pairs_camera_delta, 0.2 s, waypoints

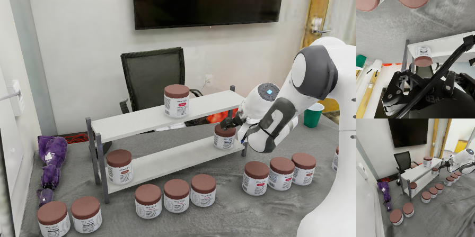R 232 39 1289, -13 36 93, -98 10 -18, 88. Camera 843, 0 -88 -48

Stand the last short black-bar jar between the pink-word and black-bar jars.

position x=-8 y=+10 z=+4 rotation rx=-1.0 ry=+0.1 rz=+0.3
